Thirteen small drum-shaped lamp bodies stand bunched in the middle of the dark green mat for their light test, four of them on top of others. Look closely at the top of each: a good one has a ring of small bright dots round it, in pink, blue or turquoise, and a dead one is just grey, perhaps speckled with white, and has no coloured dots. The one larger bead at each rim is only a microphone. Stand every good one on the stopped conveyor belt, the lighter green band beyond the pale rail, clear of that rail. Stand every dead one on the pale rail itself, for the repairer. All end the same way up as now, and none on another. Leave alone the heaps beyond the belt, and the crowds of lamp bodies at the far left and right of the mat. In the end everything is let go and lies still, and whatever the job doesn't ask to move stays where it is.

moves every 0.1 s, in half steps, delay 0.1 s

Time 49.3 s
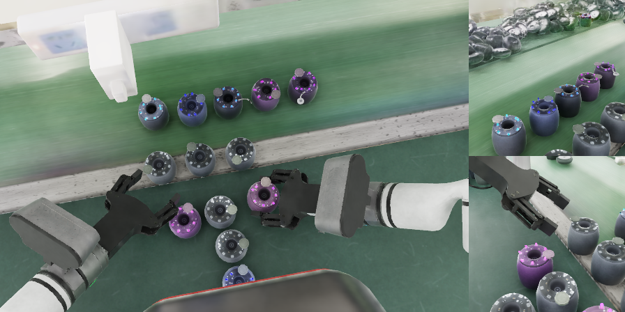C573 R514682291428567521528500596051e610589262 L473675290546553571584500445064e411601193

R546470548500514500490 L517488464504504498500
R543478552500514500490 L517492464503504496500
R542482555500514500490 L520492465503504496500
R544488558502514499490 L522492464504504495500
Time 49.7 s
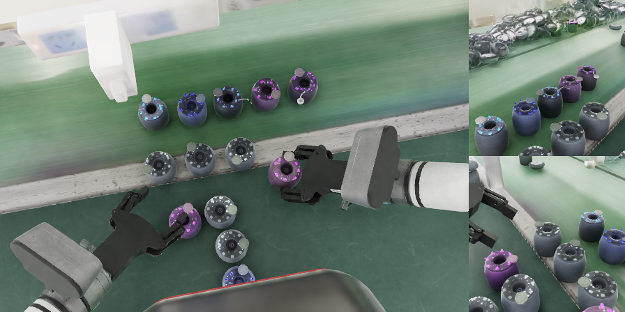C573 R523678300431567527537501593051e614583263 L476673283550551570582500442064e414600186

R542490559502516499490 L524494465504506495500
R543494556500516500490 L523498466503504496500
R540496556500514500490e498482514 L521498467504504498500
R543500556500514500490 L523500466503504496500
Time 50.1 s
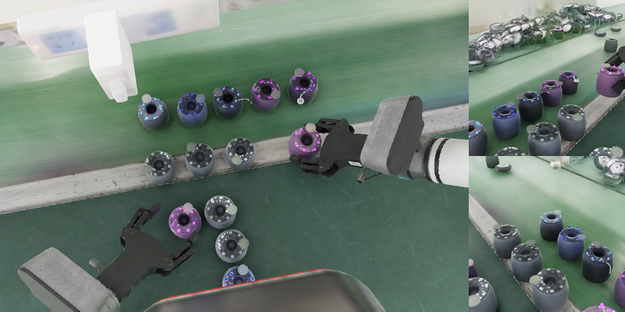C573 R531677312434567534546500589051e615580264 L481672276554547570579501439064e418599180

R541500557500516500490 L523502466503504496500
R541504557500514500490 L525502466503504496500
R539506557500514500490 L525502466503504496500
R537508557502512499490 L525504466503502496500
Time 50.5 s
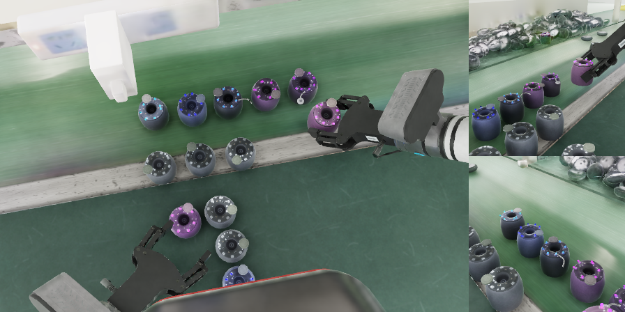C573 R540678323439567541555500583051e613578267 L486672269557545569577500436064e423599175

R534510552501512502490 L525506466503502496500
R530514550501512502490 L525506466503502496500
R523518544501510502490 L525506466503502496500
R515524542499508503490 L529510465504500495500
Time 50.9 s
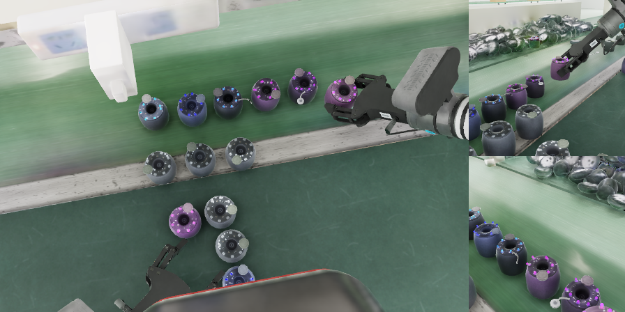C573 R548681333442567547562499578051e610580270 L491673262559542569576500435064e429599171

R511526539498506501490 L530512466
R503520532500504500490e480530501 L528508472503500496500
R497518524501504502490e485534492 L525506478503498496500
R499524512 L520508483
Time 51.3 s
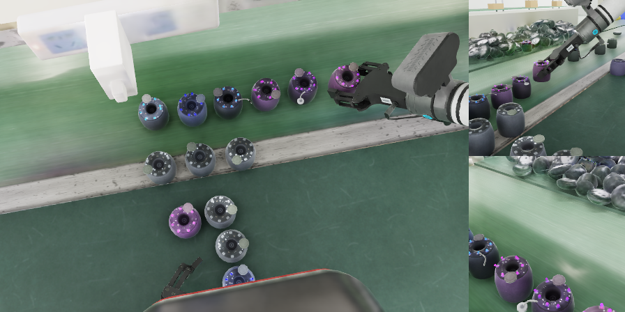C573 R550685341444567549566500576051e605585272 L496676256560539570576501434064e436600168

R497520508 L516506487501496497500
R494512510 L513506491
R493510508500502500490 L510504493
R494510505 L509502495501496497500
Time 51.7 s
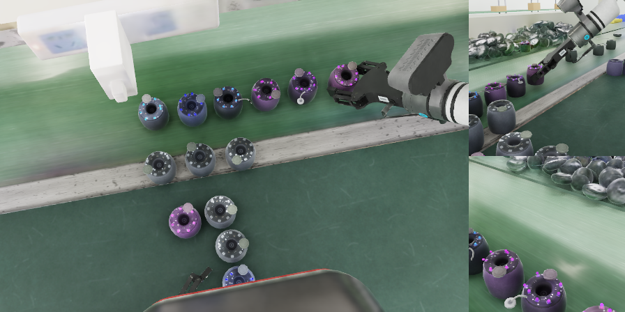C573 R550689342445567549566500575051e602589272 L499677254559538571577501436064e440601167

R495510507 L511506494501494497500
R496510509 L509506495501494497500
R491508505 L506504499
R492504502
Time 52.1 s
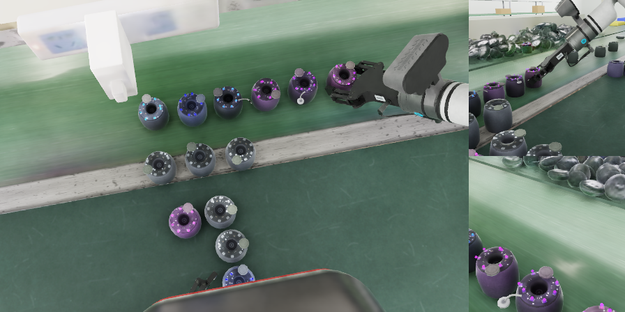C573 R549691344445567550567500574051e600590273 L501678252558537572578500437064e443601167

hold
hold
hold
hold
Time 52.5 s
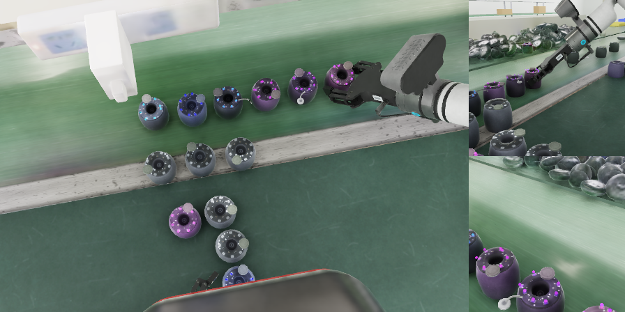C573 R549691344445567550567500574051e599591273 L501678253558537573578500438064e444602168

hold
R500500500500500500515 L505518506
R500500500500500500515 L510536511
R500500500500500500512 L514540518
L514536522
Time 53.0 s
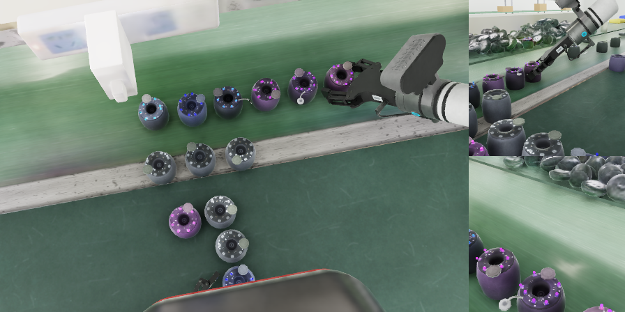C573 R549691344445567550567500574064e600590273 L502685253557538573578500438064e446605171

R509486491 L512526519
R520470483 L510516515
R530464480 L506506508500498500491
R532464479 L502500504500498500491
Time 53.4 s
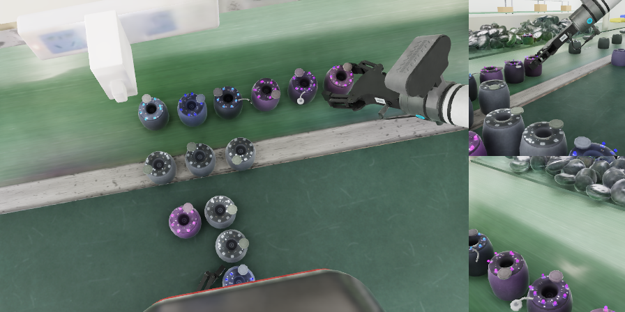C573 R550686341444567549566500575064e605586271 L504689256557537573579500438062e448609176

R518466470500498500500 L500500500500500500482e488502504
R514468466 L502502499500500500482e485502506
R505472461502496499500 L491484487500500500482
R499476460499496498500 L482466473498500501482
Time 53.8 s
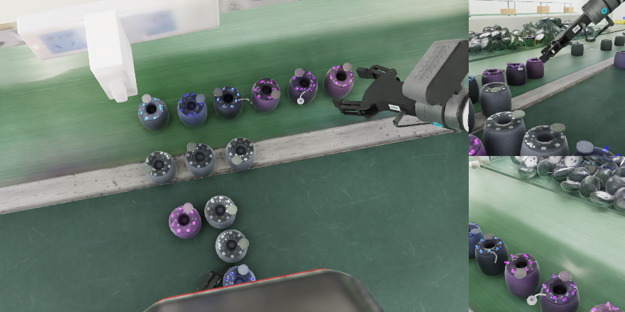C573 R551681334443566548564500577064e612581267 L504688257557537574579500439052e447608175

R495484460499496498500 L473452469498498501491
R489484461502494499500 L466448473498496501491
R487490457500494500500 L458452493498494501491
R485490458499494498500 L453456509498492501490
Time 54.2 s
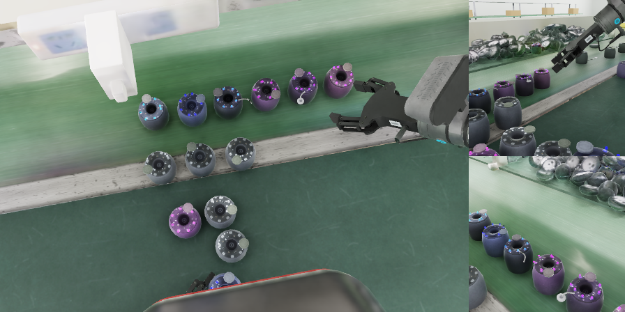C573 R547677325440566545560500580064e616578262 L497676253554537575581500442052e442600167

R481492460499494498500 L451464528498490501490
R480492458500494500500 L452472538498490501490
R480496458500494500500 L456478546500492500490
R479498459499494498500 L459482551500492500490
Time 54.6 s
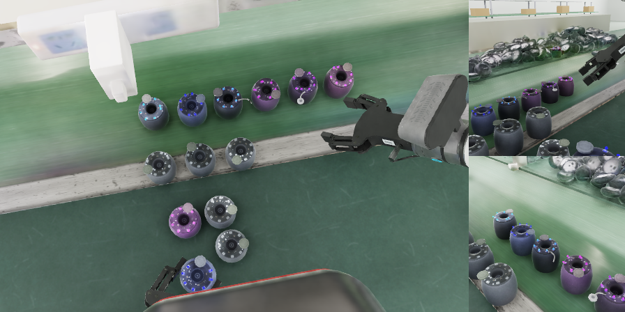C573 R542675316438566542556500583064e619578258 L487670261549537579585501447052e438597165

R477498460501494497500 L459486555500492500490
R476498458500494500500 L463488558499492498490
R475502457498494501500 L463492560499492498490
R473500458500494500500 L465492559502492499490
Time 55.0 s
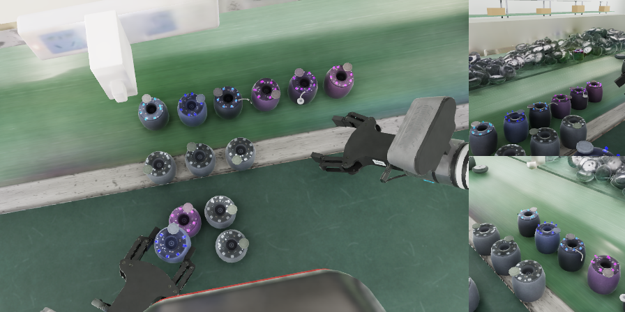C573 R537675308437567539552500585064e620579255 L478668273543538582588500453052e433599168

R472500458500494500500 L466494561502490499490
R473502458500494500500 L469496561501490497490
R474504459500492500500 L470498563501492497490
R474504459500492500500 L470500563499492498490
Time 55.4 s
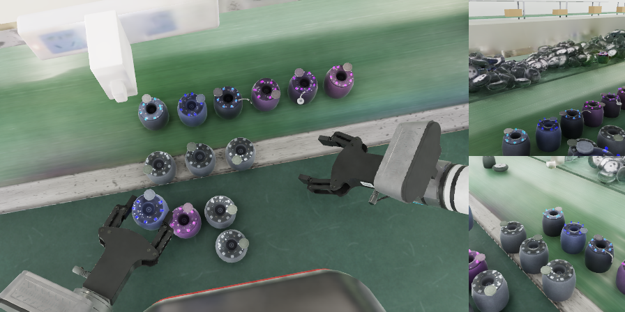C573 R531675300434567536548500588064e620582251 L470667285537537585592501460052e431602174

R473506458500494500500 L470504563500492500490
R472506456500494500500 L471504565502492499490
R473506458500494500500 L472510562501490497490
R473506458498494501500 L474510563501490497490
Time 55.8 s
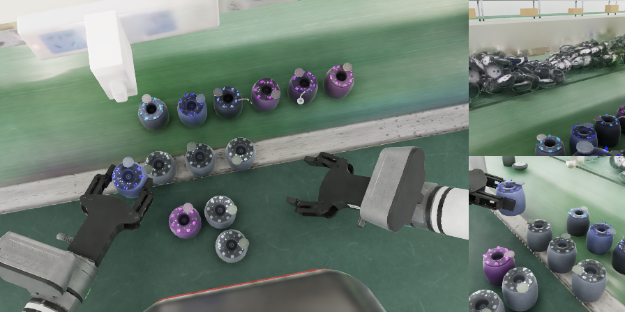C573 R526676291433567533543499590064e619585248 L461669297530537588594501467051e429607181

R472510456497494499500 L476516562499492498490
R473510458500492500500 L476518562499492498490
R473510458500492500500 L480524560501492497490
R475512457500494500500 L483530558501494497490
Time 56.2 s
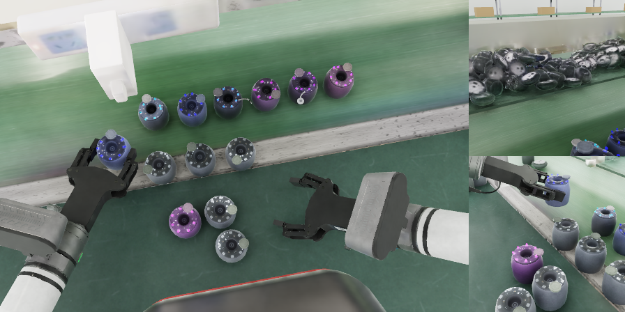C573 R521678283431567529538500593064e618589244 L454674309524538589597501474051e429612191

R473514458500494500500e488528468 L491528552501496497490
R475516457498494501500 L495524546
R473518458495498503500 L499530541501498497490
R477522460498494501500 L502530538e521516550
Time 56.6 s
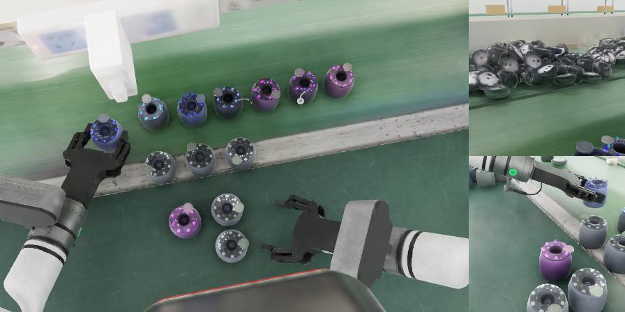C573 R516680276430567526534499594064e616593240 L450680317521538590597501477051e432615199

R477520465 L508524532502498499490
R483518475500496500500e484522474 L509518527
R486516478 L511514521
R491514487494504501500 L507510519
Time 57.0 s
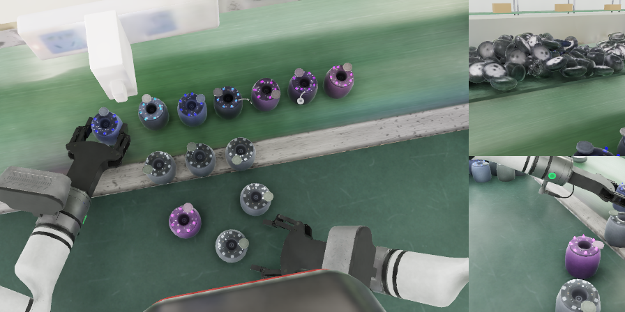C573 R512684269429567523530499595064e613598236 L448687322519538590598501479051e436618208

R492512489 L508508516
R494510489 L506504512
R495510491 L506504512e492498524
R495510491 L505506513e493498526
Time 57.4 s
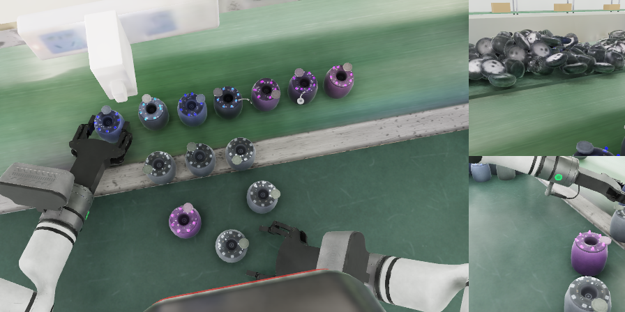C573 R510686267429567522530500595064e611600235 L449689324519538590598501479051e436618212

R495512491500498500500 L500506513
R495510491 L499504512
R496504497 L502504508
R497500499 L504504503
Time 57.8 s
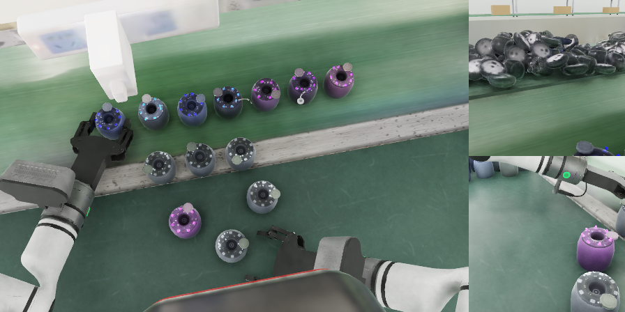C573 R510688266429567522530500596064e610601234 L449690325520537591598500479051e436618216

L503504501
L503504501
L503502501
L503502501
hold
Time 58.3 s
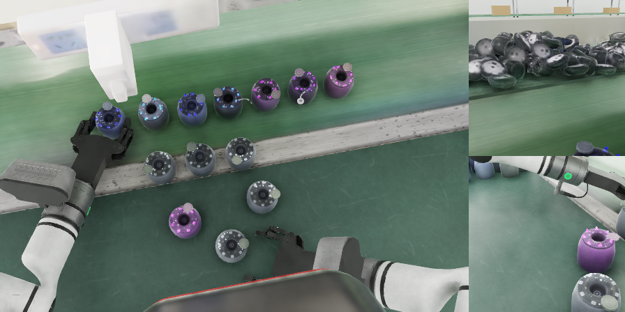C573 R509688266429567522529500596064e610601234 L449690326519537591598500479051e436618216

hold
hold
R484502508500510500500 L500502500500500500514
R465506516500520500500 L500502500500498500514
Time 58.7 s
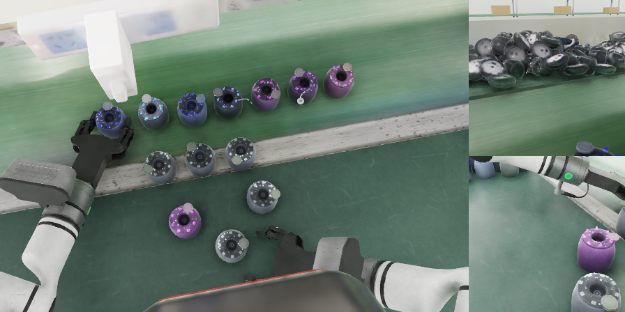C573 R509689267430567524531499595064e607603230 L449690326519538591598501479053e436618216

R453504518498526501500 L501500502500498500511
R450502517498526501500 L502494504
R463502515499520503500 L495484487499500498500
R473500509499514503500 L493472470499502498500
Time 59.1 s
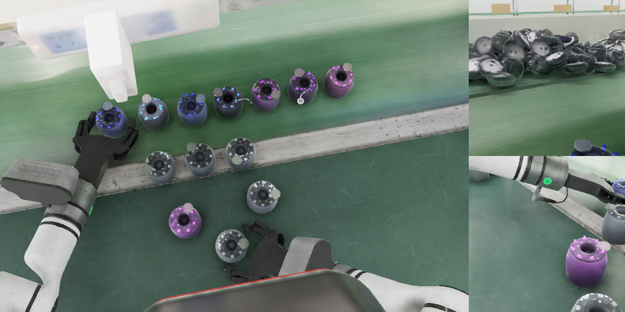C573 R500689270434567534546500589064e598609217 L450689325520537591598499479064e435618213

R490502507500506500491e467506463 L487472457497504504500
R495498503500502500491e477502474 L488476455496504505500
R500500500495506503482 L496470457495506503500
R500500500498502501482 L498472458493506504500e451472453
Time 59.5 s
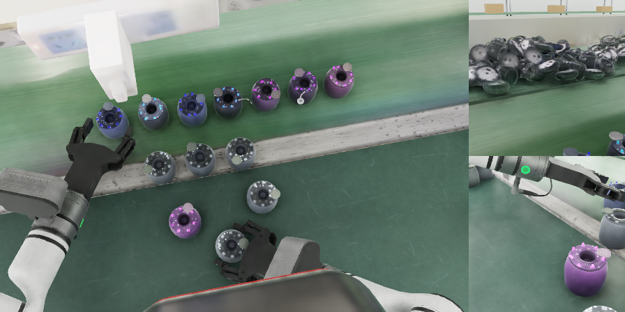C573 R499690270435567536548500588052e592610212 L450682318524539589597499475064e429615203

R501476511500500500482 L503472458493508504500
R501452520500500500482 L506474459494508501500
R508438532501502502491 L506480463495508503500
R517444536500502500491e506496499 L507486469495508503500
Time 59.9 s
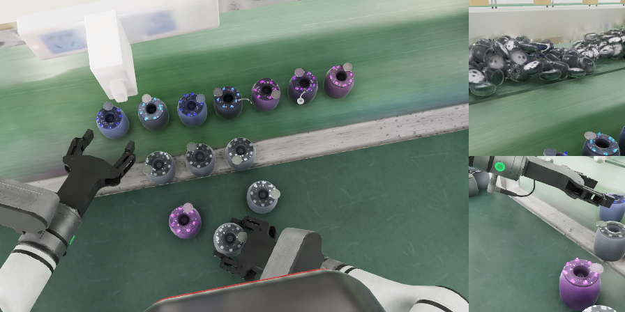C573 R499682274435567536549500587051e593610212 L453676310529543586595499468064e421610196

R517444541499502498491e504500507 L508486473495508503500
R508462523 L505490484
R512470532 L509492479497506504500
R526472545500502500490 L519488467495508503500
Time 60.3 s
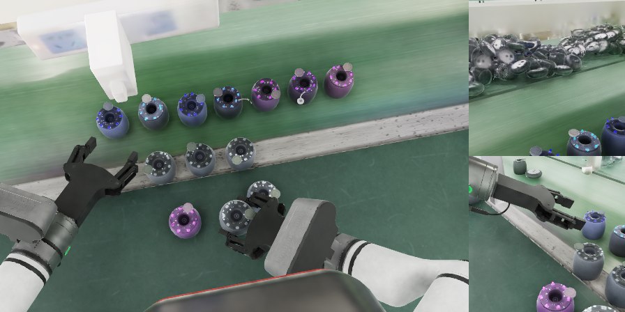C573 R502674281436568536550501587051e595610215 L455674306532545583593500464064e416606194

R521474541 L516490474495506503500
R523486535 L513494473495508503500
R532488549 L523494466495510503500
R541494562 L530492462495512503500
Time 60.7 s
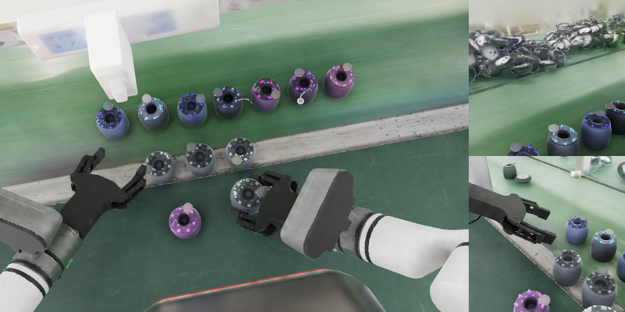C573 R508670290436567538551500586051e600608223 L460671299537549579591500458064e413602192

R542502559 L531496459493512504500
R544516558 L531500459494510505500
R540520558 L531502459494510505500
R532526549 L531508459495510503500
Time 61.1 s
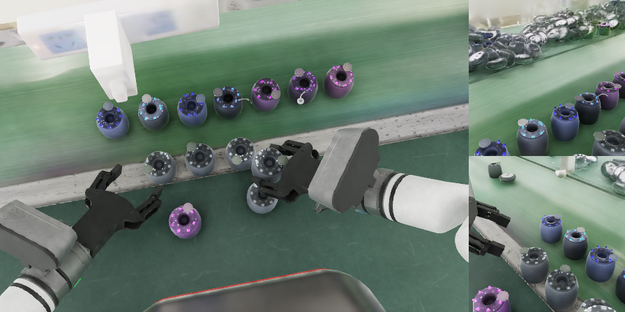C573 R516672302436567537550500586051e607604235 L468671291542553574587499451064e410599190

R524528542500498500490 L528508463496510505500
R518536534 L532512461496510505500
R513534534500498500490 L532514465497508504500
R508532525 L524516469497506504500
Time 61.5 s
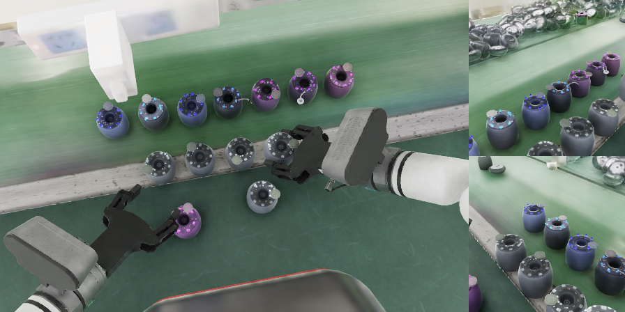C573 R520680308435567536549500587051e609601244 L474674283545556569583500445064e410598189

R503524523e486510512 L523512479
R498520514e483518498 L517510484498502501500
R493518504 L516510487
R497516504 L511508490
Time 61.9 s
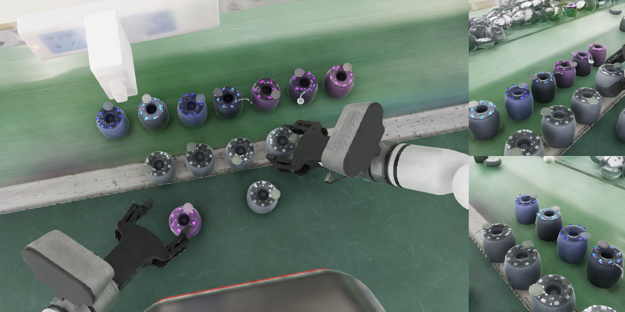C573 R521685311436567536549500587051e607602248 L477676280546558567582500443064e412599187

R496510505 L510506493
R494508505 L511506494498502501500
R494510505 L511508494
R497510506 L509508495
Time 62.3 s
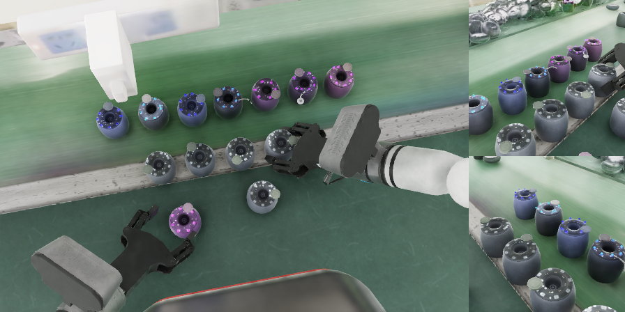C573 R520687312436567536549500587051e605603248 L479678278546559566582500443064e413600186

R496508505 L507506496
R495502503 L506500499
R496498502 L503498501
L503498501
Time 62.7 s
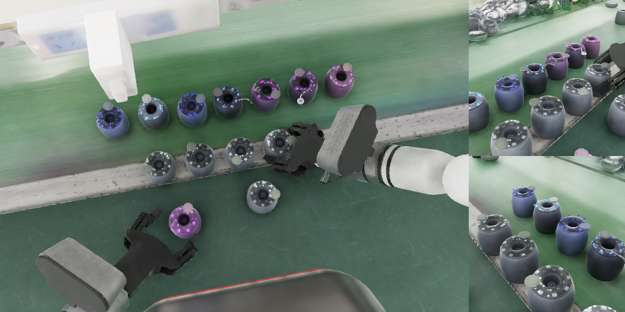C573 R520689312436567536549500587051e604604248 L479679277546559566582500443064e414600186

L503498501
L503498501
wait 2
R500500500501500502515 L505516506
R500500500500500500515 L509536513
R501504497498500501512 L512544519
